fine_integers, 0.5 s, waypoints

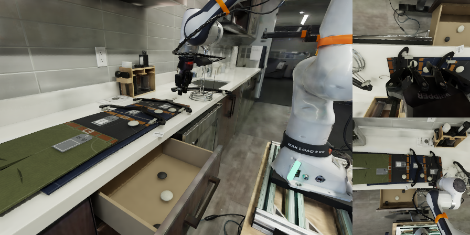R 506 -59 327, 9 0 -100, -6 100 0, 46. Camera 80 649 523, 50 -78 -37, -83 -55 3
50627,-5898,32699,-914,30460,-6,4578

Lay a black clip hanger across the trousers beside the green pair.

44463,-25655,36073,-1658,28960,238,4590
